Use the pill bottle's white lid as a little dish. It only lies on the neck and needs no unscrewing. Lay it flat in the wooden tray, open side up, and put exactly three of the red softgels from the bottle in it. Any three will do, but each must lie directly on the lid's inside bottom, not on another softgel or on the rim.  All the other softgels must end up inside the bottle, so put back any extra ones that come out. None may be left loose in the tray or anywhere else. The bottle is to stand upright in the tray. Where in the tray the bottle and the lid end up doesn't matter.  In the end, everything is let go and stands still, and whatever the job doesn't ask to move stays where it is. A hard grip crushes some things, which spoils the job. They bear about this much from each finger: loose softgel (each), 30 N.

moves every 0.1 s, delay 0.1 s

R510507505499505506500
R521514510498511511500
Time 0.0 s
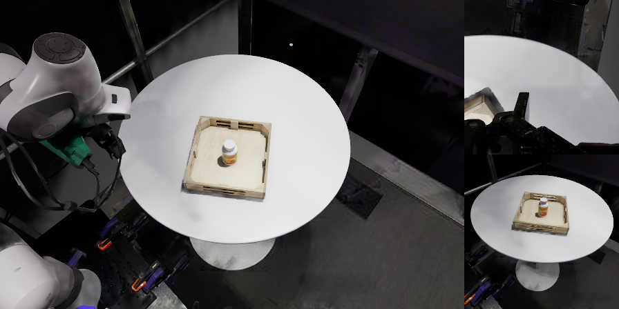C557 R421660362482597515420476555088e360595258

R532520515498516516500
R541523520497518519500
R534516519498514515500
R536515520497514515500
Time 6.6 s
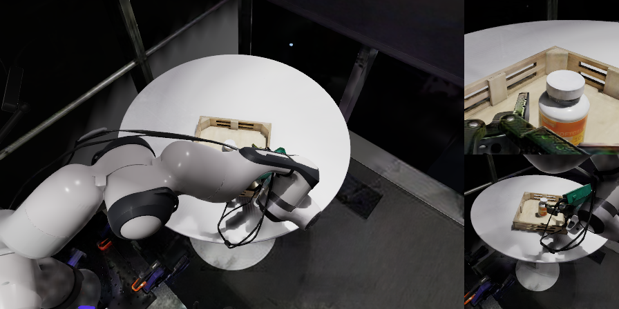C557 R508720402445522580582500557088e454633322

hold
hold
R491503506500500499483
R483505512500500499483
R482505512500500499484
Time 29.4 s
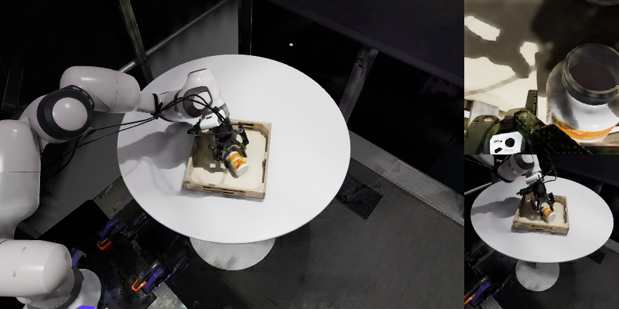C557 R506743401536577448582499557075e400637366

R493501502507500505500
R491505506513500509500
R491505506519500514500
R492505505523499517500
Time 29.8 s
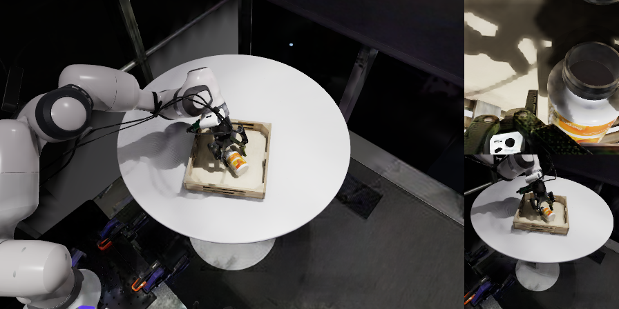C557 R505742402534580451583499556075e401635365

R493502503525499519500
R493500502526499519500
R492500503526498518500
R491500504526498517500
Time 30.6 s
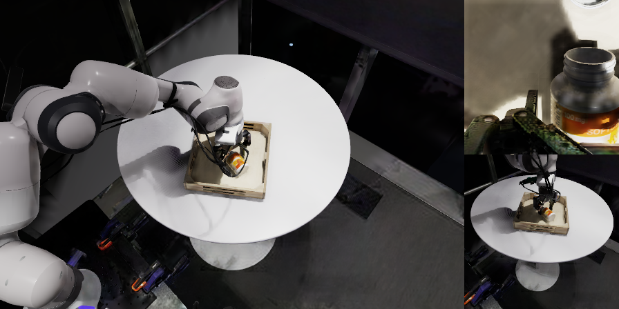C557 R503742405504600491583501556075e415618351

R497502503525499515500
R498502503525499514500
R498502503525500514500
R497503502524500514500
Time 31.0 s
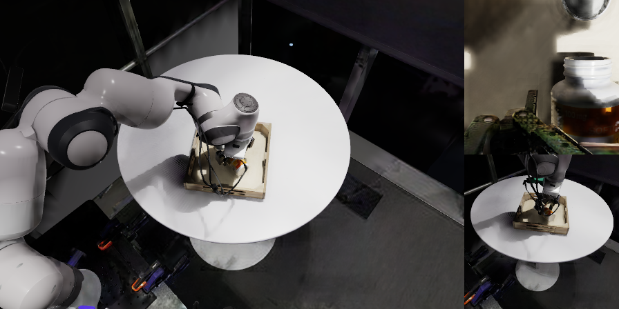C557 R502742406488598514583502556075e424615343

R498504499521500513500
R500505497519500511500
R502504497514500508500
R502505499510500504500
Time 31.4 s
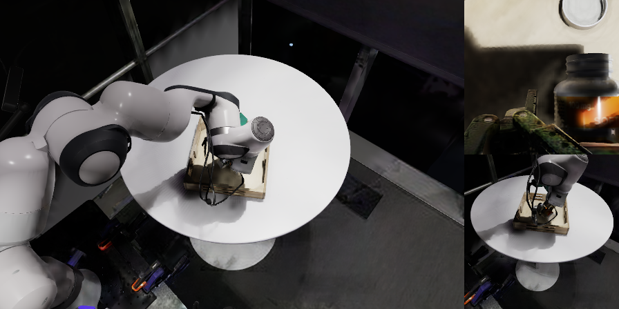C557 R502743405476592532582502557075e431615337

R502505502506500502500
R501506504505500501500
R500506505504501500500
R502506503504501500500
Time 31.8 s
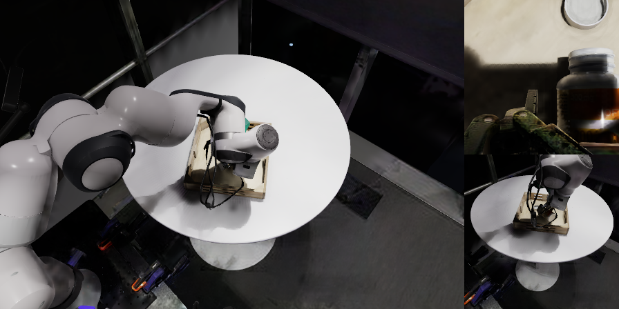C557 R501742405473590536582502557075e433615335

R503506500
R504507498
R503506498
R503503499
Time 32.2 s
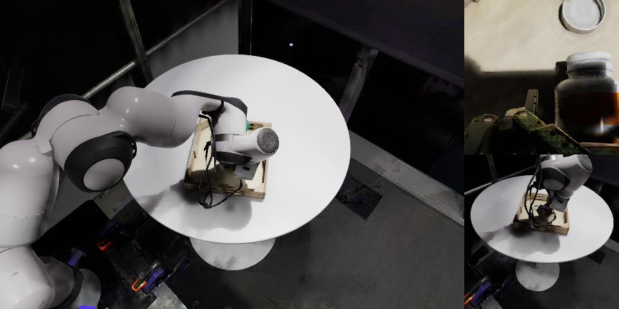C557 R501743405473588538582500557075e433615335

R502501501
R501499502
R500499502
hold
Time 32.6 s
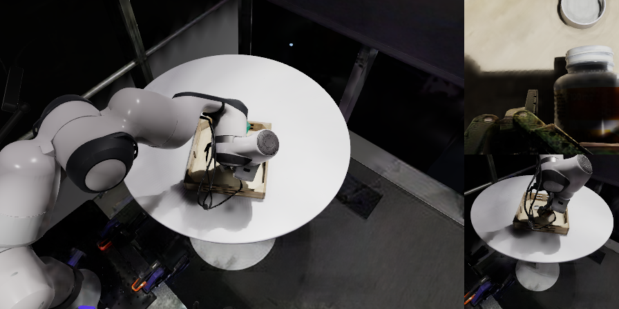C557 R502744405474588539583500556075e434616335

hold
hold
hold
R500499500500500500460
R500499500500500500460
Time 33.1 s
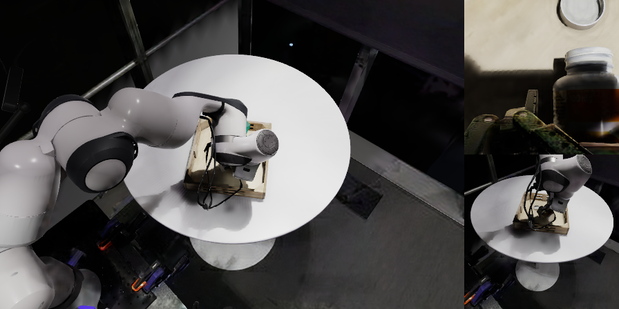C557 R502744405474588539583500556074e434616335

R500499500500500500460
R500499500500500500460
R500499500500500500460
R500499500500500500460
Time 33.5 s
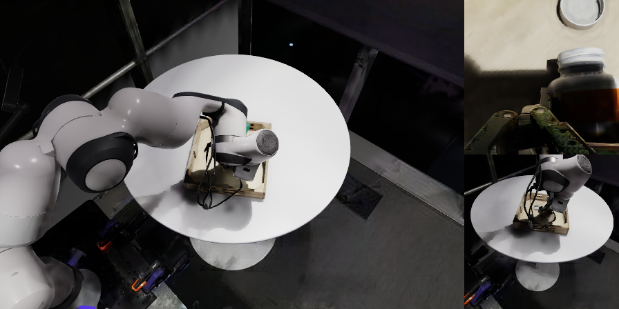C557 R502744405474588539583500556056e433616335

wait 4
R500492499499499500490
R500485499498498500490
R500483500494491498490
R498484500490485497490
R498486503486481495490
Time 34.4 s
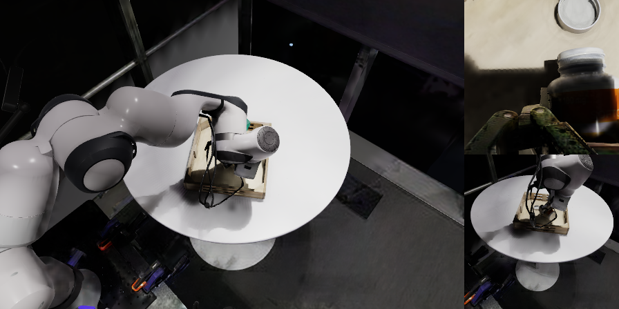C557 R502742406474589538581499558056e433615335

R499490506484480495490
R500493508483480494490
R503496508482480494490
R506499507482480493490
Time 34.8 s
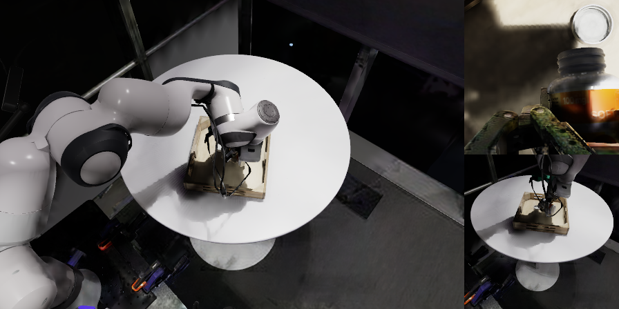C557 R501736408473594521566502575056e430616338

R508501507482480493490
R509502508482480492490
R509501508482481490490
R509501510482482488490
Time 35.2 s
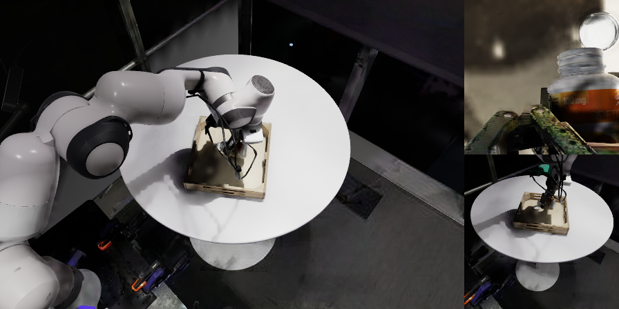C557 R501734411476597503549509587056e429619343

R507500510483483485490
R505499511484484483490
R503498512485486481490
R501498512487488479490
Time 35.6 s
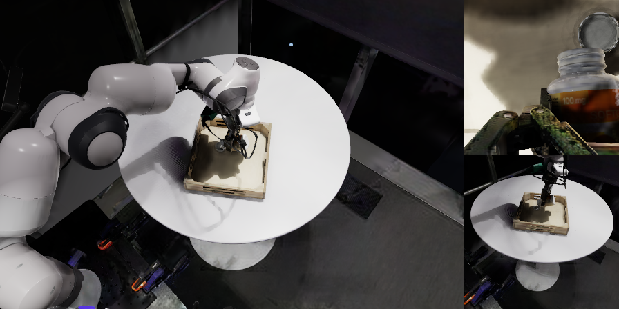C557 R501733416489599488533515593056e425623349

R500498512489490478490
R501500505491494483490
R500501500493498484490
R501501497494501484490
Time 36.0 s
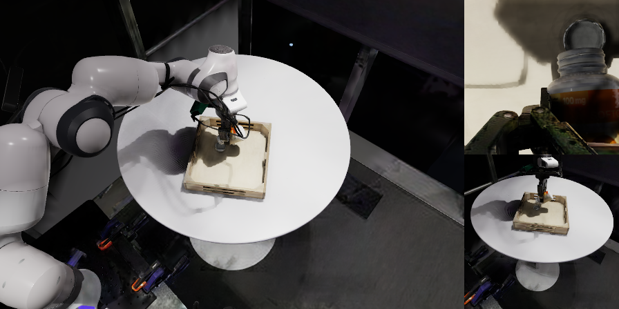C557 R499733421508598480526518595056e417623354

R502501494497506484490
R499501492499510485490
R497501490501514486490
R497499487502516486490
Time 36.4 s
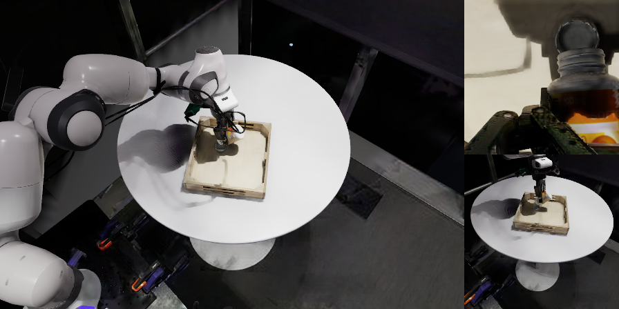C557 R499734422518596478533515593056e412623356

R497498485502517487490
R496497484503517487490
R497495487501512490490
R498494489500507493490
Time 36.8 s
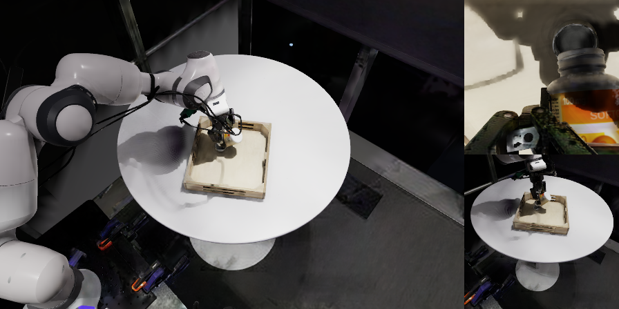C557 R498736421524595479549507587056e408621356

R499493491499504495490
R501493492499502496490
R502493492499501496490
R501494493498501496490
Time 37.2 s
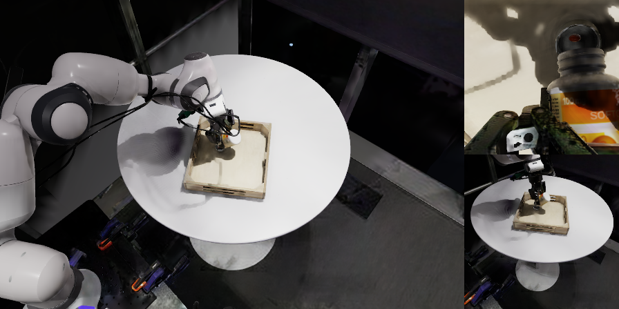C557 R497736420526594478553505585056e406620356

R500495494499501497490
R498496497
R499498499
hold
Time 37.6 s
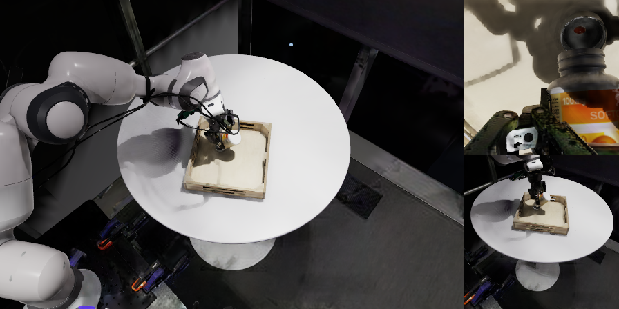C557 R497734418528593477554504584056e405619356

hold
R502501500
hold
hold
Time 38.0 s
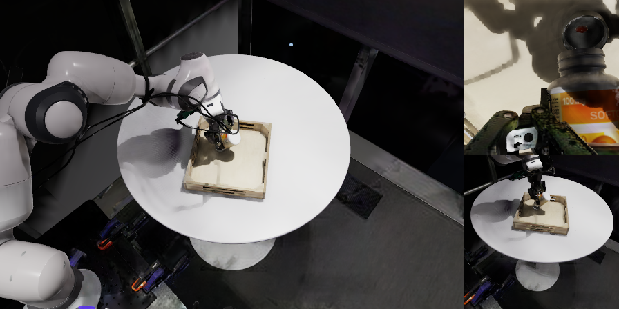C557 R497734418528593477554504584056e405619356

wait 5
R500502500502505498490
R500503500505510496490
R499504499507514494490
R497504498508516493490
R496503498506512495490
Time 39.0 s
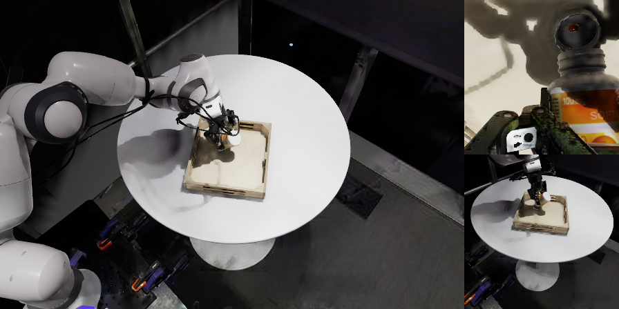C557 R498735418530593479561498579056e404619356

R494501499503507498490
R495500500502504500490
R496499500
R497499500
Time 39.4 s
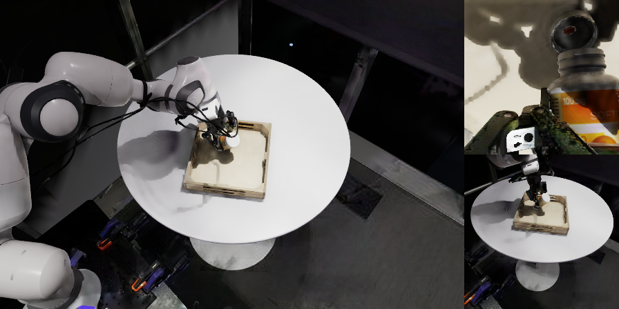C557 R498735418532592480566493575056e403619356

R496499500
R496500501
R496500501
R497500500
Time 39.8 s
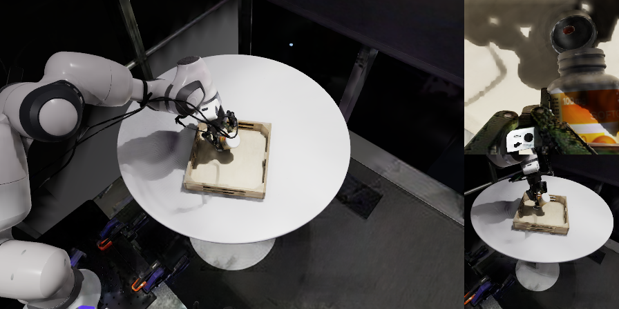C557 R497735418532593480568493573056e402618356

hold
hold
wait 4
R498500498502506498490
R496500496503513495490
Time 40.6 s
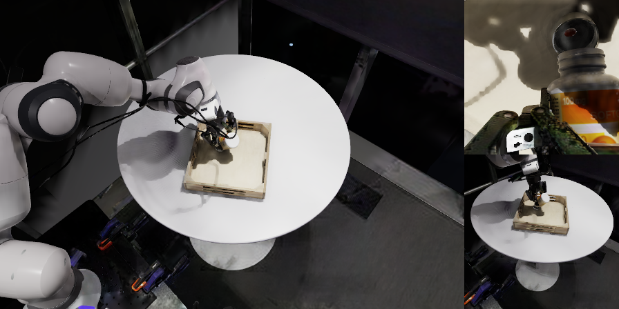C557 R497735418531593480568493573056e402618356

R497500497503513495490
R497500499502509496490
R498501500501504498490
R500501500501503498490
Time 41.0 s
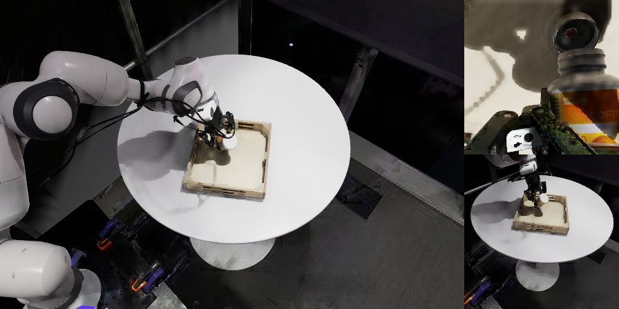C557 R496735417532592479574489566056e400618356

R502501500
hold
hold
hold
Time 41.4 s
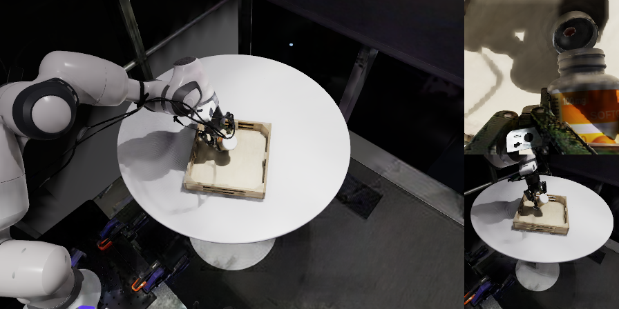C557 R496735416533592479576488564056e400618357

hold
hold
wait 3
R501501500501500497490
R500501500502500494490
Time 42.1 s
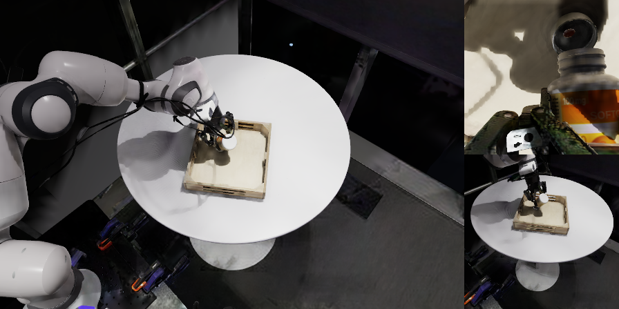C557 R496735417533592479576487564056e399618357

R499501499502500494490
R498501498501500496490
R499500498
R501499498
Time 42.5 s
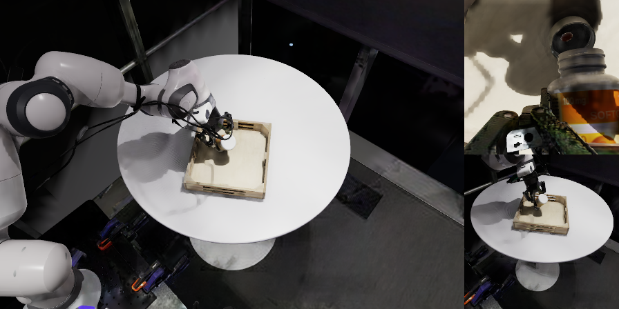C557 R495736417537591482576482563056e397618357

R503498498
R503498498
R502499499
hold
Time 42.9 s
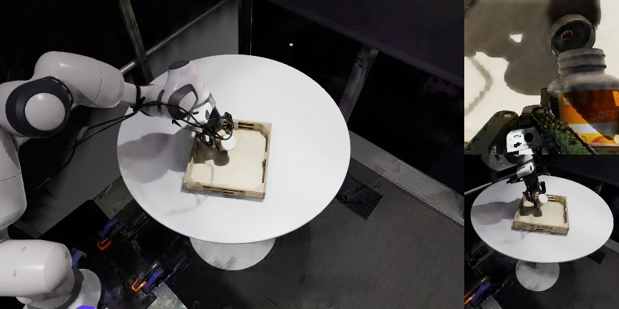C557 R496735417537591481576482563056e397618357

hold
hold
hold
R499500501501496498490
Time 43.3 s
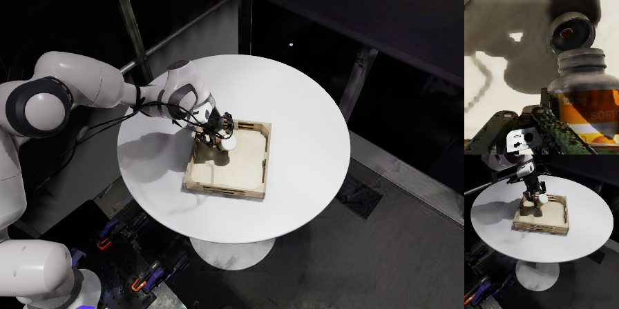C557 R496735417538591481575482563056e397618357

R499499501502492495490
R498500500502493495490
R495499498501496497490
R494497497
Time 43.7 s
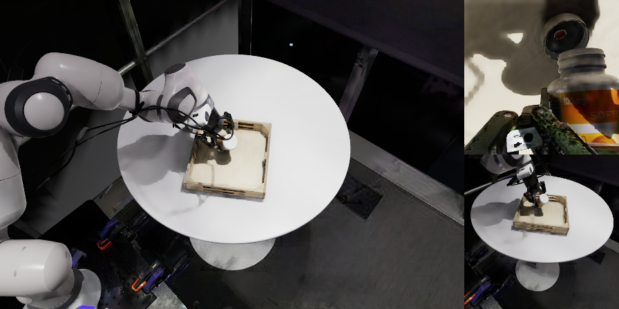C557 R497736418543589485571477567056e396618357

R496494498
R497493498
R498494497
R497495497
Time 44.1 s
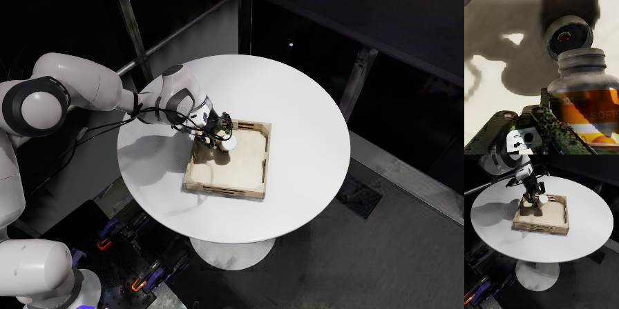C557 R496736417544589485570477568056e395618357

R497497498
R498499499
hold
hold
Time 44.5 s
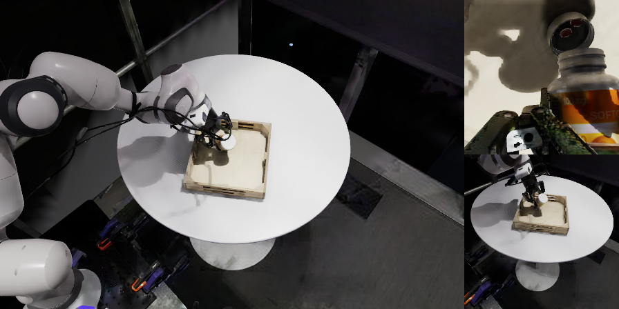C557 R496735417544589486570477567056e394617356

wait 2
R501500501501497498490
R502500501502494496490
R501500501502494496490
R499501499501496498490
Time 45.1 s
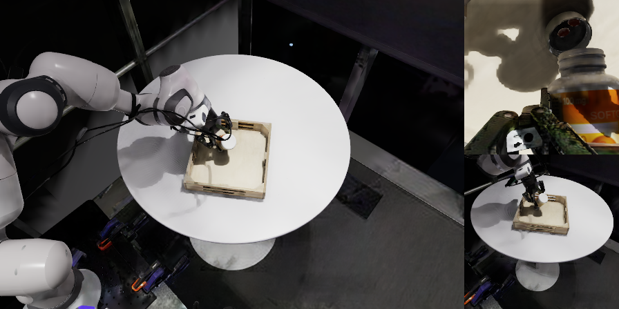C557 R496735417546588488568474569056e394616356

hold
hold
R501498501
R501498501
